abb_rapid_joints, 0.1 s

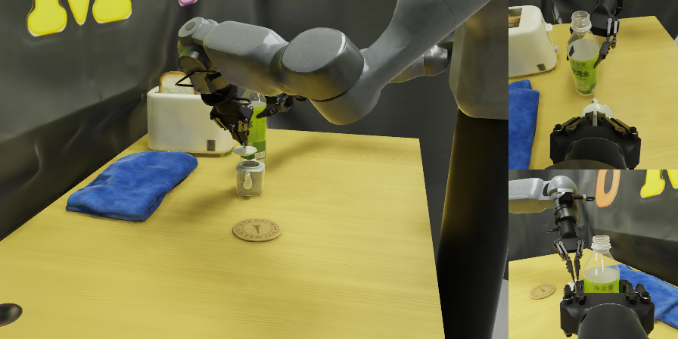R joints 114 -56 -146 83 23 2 -64, 496 -185 159, 50 84 -22, 86 -51 -1, 61. L joints 11 -72 29 -70 4 24 72, 486 -80 120, -12 -58 -81, -98 19 0, 9. Camera 194 1084 513, 21 -91 -36, -97 -23 0
T_ROB_R: MoveAbsJ [114.5,-56.1,-145.6,82.9,23.0,1.7,-64.3], vmax, fine, tool0;
T_ROB_R: g_MoveTo 60.5;
T_ROB_L: MoveAbsJ [10.6,-72.0,29.0,-70.2,3.8,23.9,71.7], vmax, fine, tool0;
T_ROB_L: g_MoveTo 9.1;

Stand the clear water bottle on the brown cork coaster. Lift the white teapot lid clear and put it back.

T_ROB_R: MoveAbsJ [114.3,-56.2,-144.8,83.7,22.6,1.0,-64.6], vmax, fine, tool0;
T_ROB_R: g_MoveTo 47.8;
T_ROB_L: MoveAbsJ [5.2,-73.0,29.5,-65.9,0.4,26.2,70.8], vmax, fine, tool0;
T_ROB_L: g_MoveTo 0.0;
